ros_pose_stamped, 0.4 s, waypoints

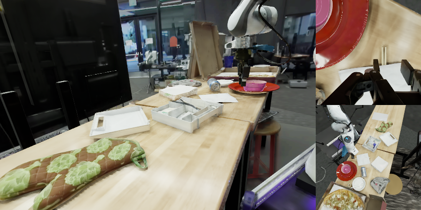R 409 -186 81, -1 -1 -100, -72 70 0, 40. Camera -75 581 276, 82 -47 -32, -52 -85 -9
pose: {position: {x: 0.4088, y: -0.1864, z: 0.0807}, orientation: {x: 0.388, y: -0.922, z: 0.003, w: 0.004}}
gripper: {position: 0.0397}

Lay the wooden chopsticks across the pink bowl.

pose: {position: {x: 0.4101, y: -0.1818, z: 0.0681}, orientation: {x: 0.399, y: -0.917, z: 0.000, w: 0.000}}
gripper: {position: 0.0399}
